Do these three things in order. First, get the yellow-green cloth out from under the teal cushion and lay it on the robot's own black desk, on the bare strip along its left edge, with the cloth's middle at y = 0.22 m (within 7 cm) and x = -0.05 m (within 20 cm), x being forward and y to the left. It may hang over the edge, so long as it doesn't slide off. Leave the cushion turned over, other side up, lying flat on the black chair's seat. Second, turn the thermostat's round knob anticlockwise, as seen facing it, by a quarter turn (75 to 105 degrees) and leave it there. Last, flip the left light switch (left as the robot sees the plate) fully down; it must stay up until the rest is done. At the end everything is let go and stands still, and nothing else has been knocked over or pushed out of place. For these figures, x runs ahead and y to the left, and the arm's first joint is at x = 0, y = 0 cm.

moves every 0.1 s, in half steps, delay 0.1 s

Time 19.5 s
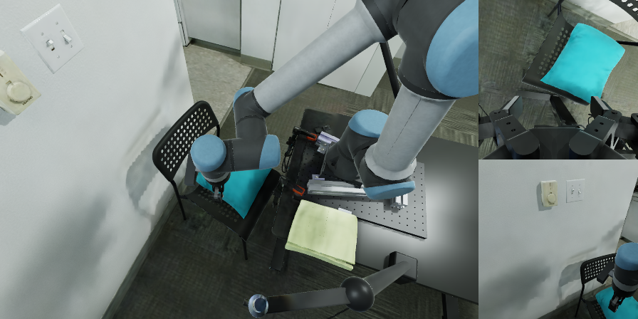C558 R483687346506596526515473595085

R393670564517592494500
R410668560517588494500
R424662554515582493500
R442630544511566494500
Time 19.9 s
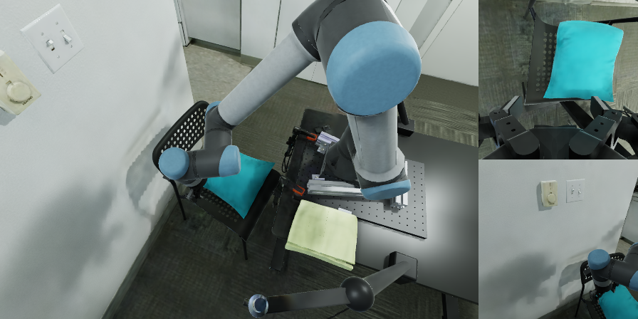C558 R470706353518594528548467581085

R457602534510550495500
R474568522506532497500
R486542512504520498500
R494522506501510499500
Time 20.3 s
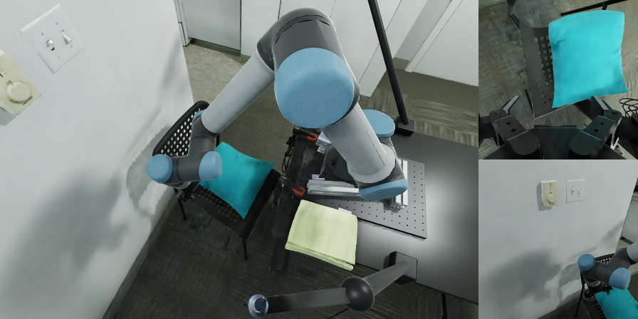C558 R465718357525593527562463569085

R499512501
R501506501
R501504501
hold
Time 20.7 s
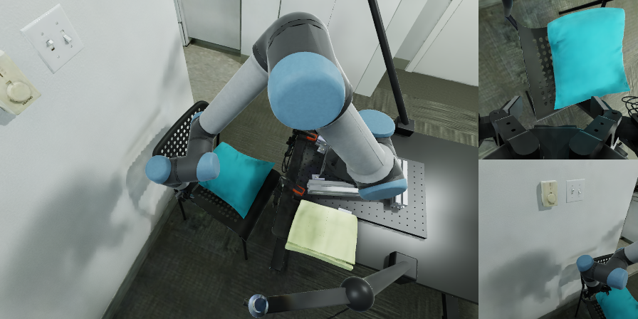C558 R465719357526593527564463567085

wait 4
R504512498506498497500
R507526498510496493500
R517564500522488485500
R525600499533482476500
